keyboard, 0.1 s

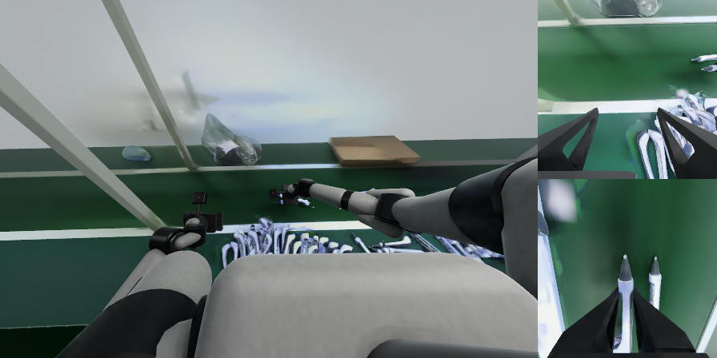R 84 659 480, -22 95 21, -10 -23 97, 20. L -238 536 314, -2 71 70, 100 1 2, 89. Base. Camera 701, 0 71 70, 100 1 0

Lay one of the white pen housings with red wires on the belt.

R> f4 w1 x5
